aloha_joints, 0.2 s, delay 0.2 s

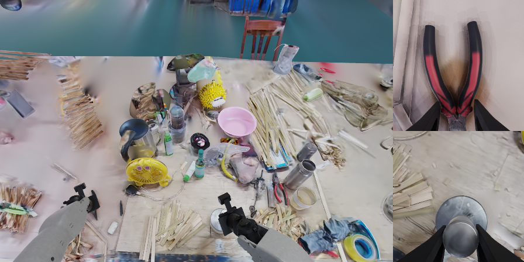R joints 5 -33 46 103 -42 -39 -28, 381 -71 160, 49 22 -85, 42 -91 1, 31. L joints 3 36 -19 -53 65 31 -19, 458 561 20, 28 20 -94, 49 -87 -4, 35. Torso joints -123. Base. Camera 163 60 1009, 61 -2 -79, 0 -100 2
[0.055, 0.633, -0.326, -0.926, 1.143, 0.546, -0.331, 0.39, 0.093, -0.578, 0.796, 1.796, -0.734, -0.675, -0.481, 0.35, -0.123, 0.000, 0.000, 0.000]

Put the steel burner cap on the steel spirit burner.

[-0.025, 0.673, -0.267, -1.122, 1.191, 0.587, -0.403, 0.55, 0.075, -0.562, 0.821, 1.712, -0.713, -0.624, -0.452, 0.22, -0.123, 0.000, 0.000, 0.000]
